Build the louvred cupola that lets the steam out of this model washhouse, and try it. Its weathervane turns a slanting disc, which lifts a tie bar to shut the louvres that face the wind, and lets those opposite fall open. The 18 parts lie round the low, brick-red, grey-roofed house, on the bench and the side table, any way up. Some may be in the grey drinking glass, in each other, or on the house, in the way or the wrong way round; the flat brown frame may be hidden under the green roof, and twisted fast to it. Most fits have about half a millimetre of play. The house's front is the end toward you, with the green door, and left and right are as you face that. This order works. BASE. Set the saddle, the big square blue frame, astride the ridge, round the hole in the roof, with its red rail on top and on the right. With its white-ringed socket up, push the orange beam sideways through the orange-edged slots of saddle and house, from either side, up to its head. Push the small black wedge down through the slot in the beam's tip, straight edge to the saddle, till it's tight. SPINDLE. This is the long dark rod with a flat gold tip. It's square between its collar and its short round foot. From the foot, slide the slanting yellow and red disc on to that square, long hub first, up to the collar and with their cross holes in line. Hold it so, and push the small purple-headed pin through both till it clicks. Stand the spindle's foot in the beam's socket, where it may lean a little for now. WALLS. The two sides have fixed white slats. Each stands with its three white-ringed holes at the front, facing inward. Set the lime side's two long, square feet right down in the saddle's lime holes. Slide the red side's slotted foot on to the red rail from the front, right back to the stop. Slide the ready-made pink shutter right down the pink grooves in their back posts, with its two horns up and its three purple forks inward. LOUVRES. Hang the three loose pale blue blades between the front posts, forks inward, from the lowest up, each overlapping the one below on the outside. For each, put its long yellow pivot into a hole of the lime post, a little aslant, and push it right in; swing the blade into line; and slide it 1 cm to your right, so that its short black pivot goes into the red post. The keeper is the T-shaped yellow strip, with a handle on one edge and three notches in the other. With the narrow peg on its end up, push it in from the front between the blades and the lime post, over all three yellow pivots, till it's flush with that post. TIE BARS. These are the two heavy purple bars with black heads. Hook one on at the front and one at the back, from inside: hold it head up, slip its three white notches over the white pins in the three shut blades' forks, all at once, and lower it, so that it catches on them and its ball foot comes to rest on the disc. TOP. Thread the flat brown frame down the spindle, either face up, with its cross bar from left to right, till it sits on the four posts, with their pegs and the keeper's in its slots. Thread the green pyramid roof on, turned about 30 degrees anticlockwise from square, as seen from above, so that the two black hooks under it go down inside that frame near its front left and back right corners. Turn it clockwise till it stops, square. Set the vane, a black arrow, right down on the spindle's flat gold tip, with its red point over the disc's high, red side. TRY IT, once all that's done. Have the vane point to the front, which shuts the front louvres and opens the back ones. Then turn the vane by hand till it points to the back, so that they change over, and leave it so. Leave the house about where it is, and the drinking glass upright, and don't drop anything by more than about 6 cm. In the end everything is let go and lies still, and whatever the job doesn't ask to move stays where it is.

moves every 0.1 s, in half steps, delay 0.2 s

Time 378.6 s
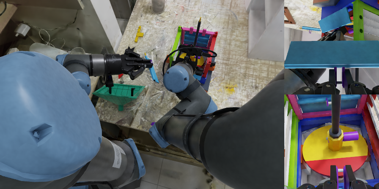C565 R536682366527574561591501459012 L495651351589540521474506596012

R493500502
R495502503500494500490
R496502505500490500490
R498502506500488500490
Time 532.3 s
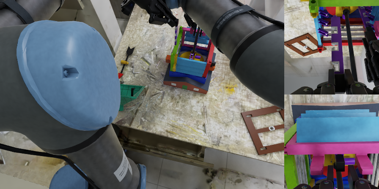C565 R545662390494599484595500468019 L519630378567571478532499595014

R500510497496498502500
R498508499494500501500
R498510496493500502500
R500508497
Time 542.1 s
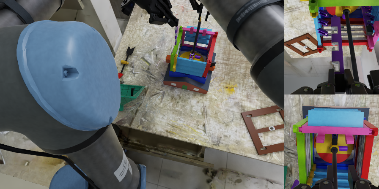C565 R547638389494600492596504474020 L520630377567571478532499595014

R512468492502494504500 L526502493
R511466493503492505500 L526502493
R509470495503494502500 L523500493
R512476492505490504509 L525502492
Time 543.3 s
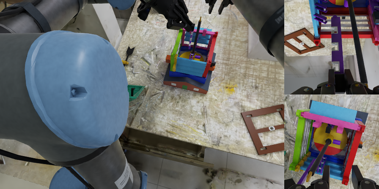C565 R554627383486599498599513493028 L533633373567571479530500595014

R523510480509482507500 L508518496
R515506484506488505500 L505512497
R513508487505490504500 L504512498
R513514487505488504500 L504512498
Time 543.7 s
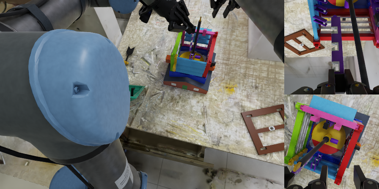C565 R558629380482598501598518504033 L534636373567571479530500595014

R517520482508486506500 L504516498
R518520481508486506500 L504514498
R517520482509486505500 L504514498
R513514487506490502500 L504510498
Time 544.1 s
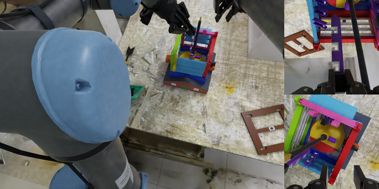C565 R561633377479598504597520512033 L534638373567571479530500595014

R510514487506492502500 L504510498
R511518486505492504500 L502512497
R512524484508488503500 L502514497
R512524484508488503500 L504514498
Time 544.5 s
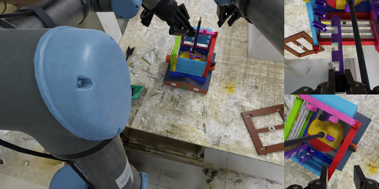C565 R563636375477597506596521519033 L535640373567571479530500595014

R512522484508488503500 L503512500
R512522484508490503500 L504512498
R509516489506492502500 L501508498
R509518489506492502500 L504512498
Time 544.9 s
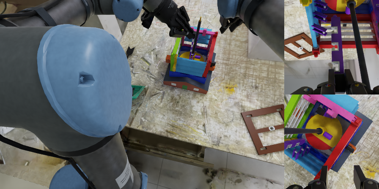C565 R565641372474596508594522527033 L535642373567571479530500595014

R509520489506492502500 L504516498
R510526485506492502500 L504520498
R510526485506492502500 L502518497
R509518489503492502500 L502512497
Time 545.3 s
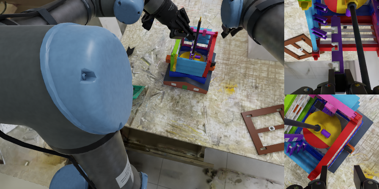C565 R567645370473596511592522533033 L535645372567571479530500595014

R504508495 L504516498
L504520498
L505526497
L502516497
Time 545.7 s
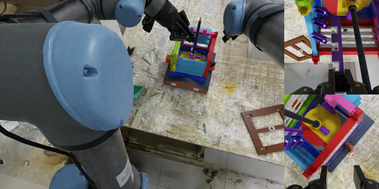C565 R568647369472595511590523536033 L536648372567571479530500595014

L504514498
L504514498
L504518498
L504518498
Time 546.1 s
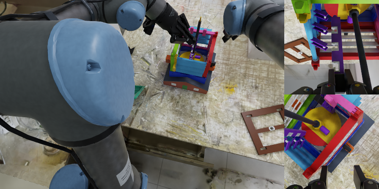C565 R568647369472595511590523536033 L536651372567571479530500595014

L502514497
L502512497
L502510497
L503512500
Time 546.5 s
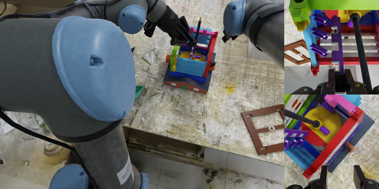C565 R568647369472595511590523536033 L536653372567571479530500595014

L504510498
L504510498
L502508497
L501508498
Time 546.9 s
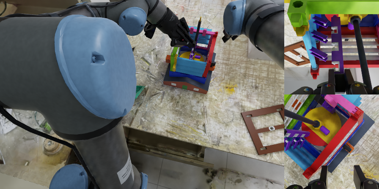C565 R568647369472595511590523536033 L536655372567571479530500595014

L501506498
L503508500
L503506500
L503506500
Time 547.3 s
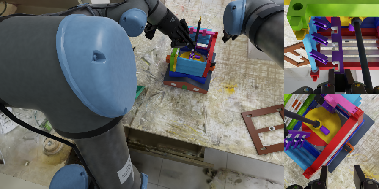C565 R568647369472595511590523536033 L536656372567571479530500595014

L501504498
L502506497
L502506497
L502506497
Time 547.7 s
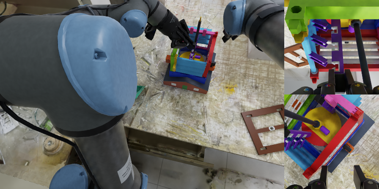C565 R568647369472595511590523536033 L536657372567571479530500595014

L503506500
L503506500
L503506500
L503504500
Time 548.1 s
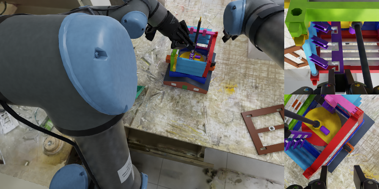C565 R568647369472595511590523536033 L537658372567571479530500595014

hold
hold
hold
hold
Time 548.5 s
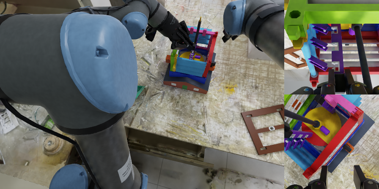C565 R568647369472595511590523536033 L537659371567571479530500595014

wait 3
L500500497
L498500496
L497498495
L495496496
L495496496
L495496496503500500490
L497496498
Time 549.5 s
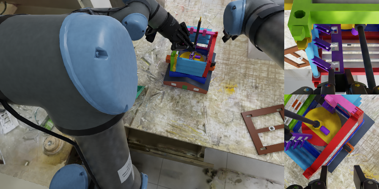C565 R568647369472595511590523536033 L537659370567571478530500595014

L496496499
L497496498
L497496498
L497496498
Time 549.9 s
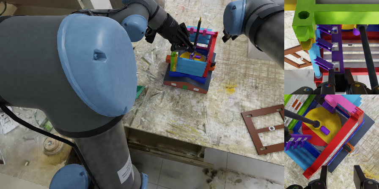C565 R568647369472595511590523536033 L536659370567571479530500595014

L497496498
L497496495
L497496495
L497498495
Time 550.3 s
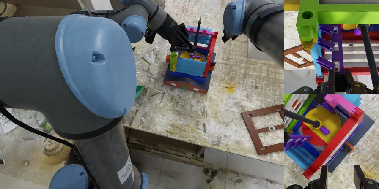C565 R568647369472595511590523536033 L536659369567571479530499595014

L495498496
L495498496
L497498495
L497496495
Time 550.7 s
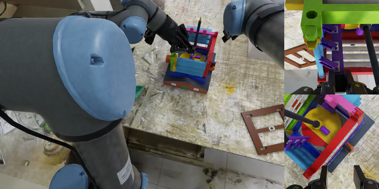C565 R568647369472595511590523536033 L536659368567571479530499595014

L497496498
L497496500
hold
hold
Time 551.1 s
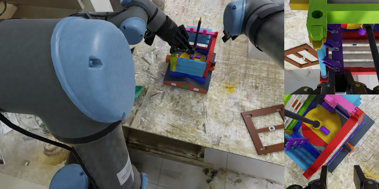C565 R568647369472595511590523536033 L535659367567571479530499595014

L499500502
hold
L499504502
L499506502
L500506500
L500508500
L502508501
L502508501
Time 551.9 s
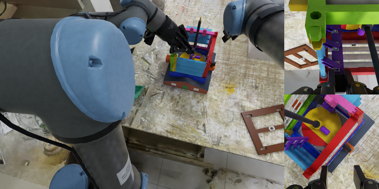C565 R568647369472595511590523536033 L535659367567571480530499595014

L500506500
hold
hold
hold
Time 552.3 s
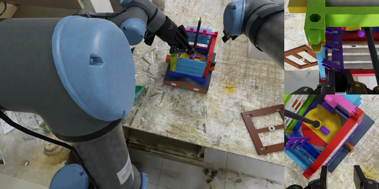C565 R568647369472595511590523536033 L535660367567571480530499595014

hold
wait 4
L500500500498498499514
L500500500498498499509
L502500501500500500509
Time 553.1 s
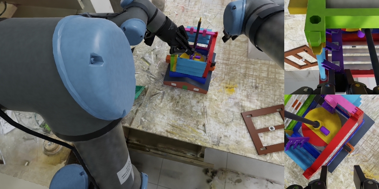C565 R568647369472595511590523536033 L535660367567571479530499595014

hold
hold
hold
hold
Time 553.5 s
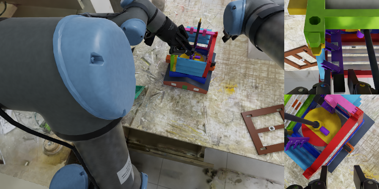C565 R568647369472595511590523536033 L535661368567571479530499595022

R509506492503496500500 L497496500
R515512484503492500500 L494494501
R522516479503490500500 L493490502
R521516481502490501500 L492488504
R518512484502492501500 L492488504
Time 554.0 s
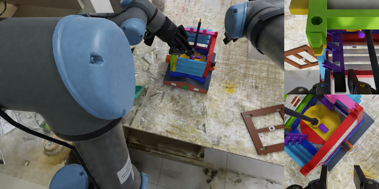C565 R570649367471595511589522540033 L535660367567571479530500595022

R517512482503490500500 L492490504
R517512482503490500500 L493490505
R521516481504488501500 L493490505
R523514480503490502500 L492490504
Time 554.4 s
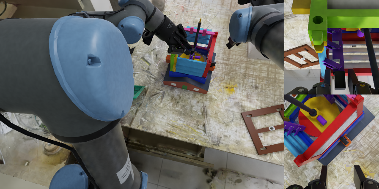C565 R573652363471595510586522546033 L534659368567571479530500595022

R522514479503490500500 L492490504
R522514479503490500500 L492488504
R521516481503488500500 L492488504
R516510487502492501500 L492492504
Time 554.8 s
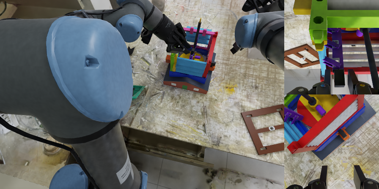C565 R576655360470595509583521552033 L532658368567571479530500595022

R514510486502492501500 L493492502
R517514482502492501500 L493490502
R522518479503490500500 L493486502
R521516481503490500500 L492486504504500501500
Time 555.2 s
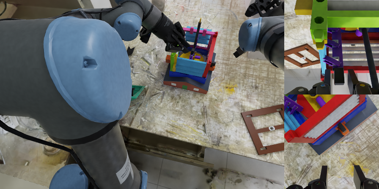C565 R579657357468594509579521557033 L531656368567571479530500595022

R522516479503490500500 L490486503
R522514479504488501500 L492488501
R522514479504488501500 L492490501
R515510484503492500500 L494492501502500501500
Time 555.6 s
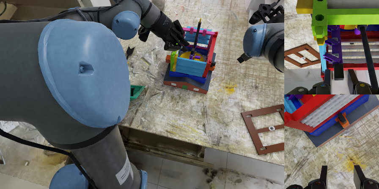C565 R583661353468594508575520563033 L530654369567571480530498595022

R515512484502492501500 L493488499504500501500
R517514482502492501500 L493486499506500502500
R521516481503490500500 L491484498506500502500
R521518481503490500500 L491486498506500502500
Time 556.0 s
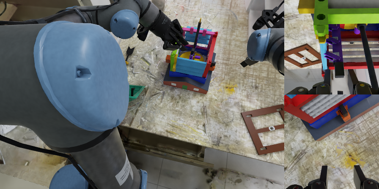C565 R586663350467594508571520568033 L529653368567572481530497595022

R522518479503488500500 L492484497506498502500
R522516479502488501500 L492486497506500502500
R520518478502490501500 L491486498506500502500
R515514484502492501500 L493490499
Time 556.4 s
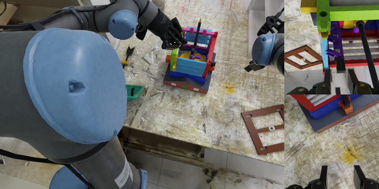C565 R589666347467594507566518573033 L528650368566573484530494595022

R515514484503492500500 L492486497506498502505
R517514482503490500500 L494484495508498503505
R522518479503490500500 L492480494510498503505
R522518479502490501500 L492482494510500503500
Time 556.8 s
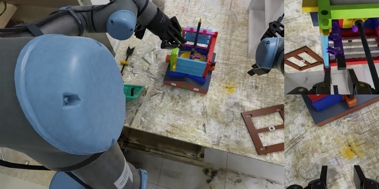C565 R592669344466594506561517577033 L527648367565575487529491595027

R522518479502490501500 L493482492510500503500
R520518478502490501500 L492482494509500505500
R520518478503488500500 L492482494509500505500
R515514484503492500500 L495486496508500503500
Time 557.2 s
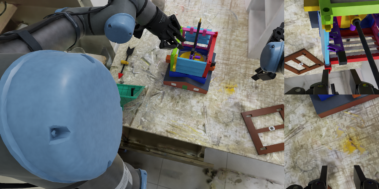C565 R596672340465594505556517581033 L526645366564577491529486595027

R515514484503492500500 L495486493508498503500
R517516482502492501500 L495484493509498502500
R520518478502488501500 L495480491510500503500
R522518479502490501500 L493480492510500503500
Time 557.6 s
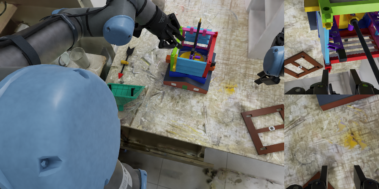C565 R599674337465594504551515585033 L524643365562578495529483594027

R520518478503490500500 L493480492509500505500
R520518478503490500500 L493480492510498503500
R520518478503488500500 L493480492510500503500
R518514484502492501500 L495486493508500503500
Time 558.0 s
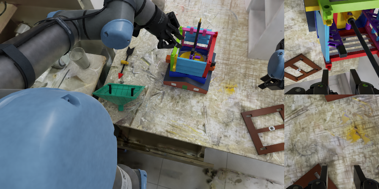C565 R602678333464593503545514588033 L523639363560580500529478593027

R517514482502492501500 L494486495508500503505
R517516482502492501500 L495486493508498503505
R520518478503488500500 L493480492510498503505
R522518479503490500500 L493480492510500503500
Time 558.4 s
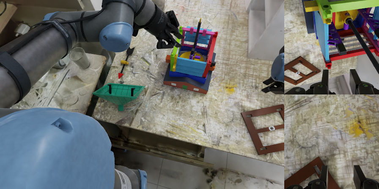C565 R605680330464593502539513591033 L522637362559581504529474592032

R520518478503490500500 L493480492510500503500
R520518478502490501500 L493482492509500505500
R520518478502488501500 L493482492509498505500
R517514482502492501500 L495486493506500502500
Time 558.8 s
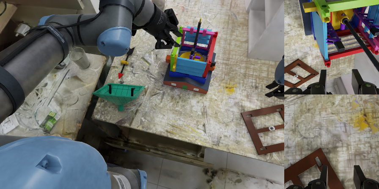C565 R609683327464593502533511594033 L521634361557581509529469590032

R515514484503492500500 L495484493507500501500
R517516482503492500500 L495484493509500502500
R522518479503488500500 L492480494510498503500
R522518479502490501500 L492482494509498505500
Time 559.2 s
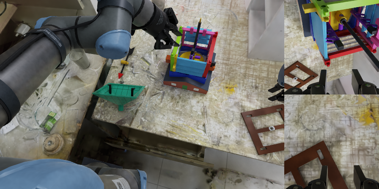C565 R612686324463593501527510596033 L520631360556582513530465589032

R520518478502488501500 L493480492509500505500
R520518478502490501500 L495480491510500503500
R520518478503488500500 L493480492510500503500
R517514482501492498500 L495486493508500503500
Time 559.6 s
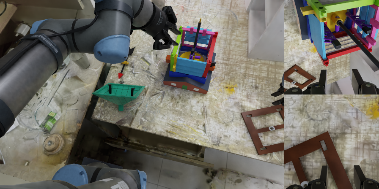C565 R616689320463593499520509598033 L519628358554582518530461587032

R515514484501492498500 L494486495508500503500
R517514482502492501500 L495486493508500503500
R520518478502490501500 L493480492510498503500
R520518478502490501500 L493480492510498503500
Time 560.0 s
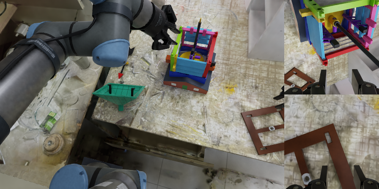C565 R619692317463593498514507599033 L518625357553582522530458585032

R520518478503490500500 L493480492510498503500
R520518478503488500500 L493482492510500503500
R520518478503488500500 L493482492509500505500
R515514484502492501500 L495486493508500503500
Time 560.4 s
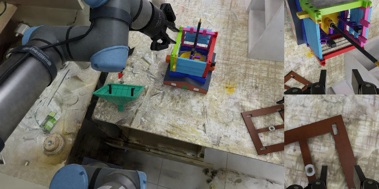C565 R622695313463593497507506600033 L517622356551582528530453583032

R517514482502492501500 L495486493508500503500
R517514482502492501500 L495486493509500502500
R521516481503490500500 L495482493509500502500
R519516482503490500500 L495484493508500503500
